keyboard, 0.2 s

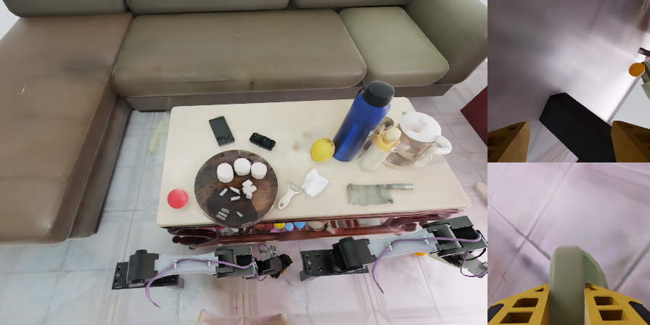R 912 1050 163, 67 71 -24, -68 45 -58, 16. L 204 1219 166, 78 61 16, 49 -74 46, 55. Camera 1290, 0 85 53, 100 0 0

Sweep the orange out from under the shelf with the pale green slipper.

R> a13 f1 s8 i1 e2 j1 x16
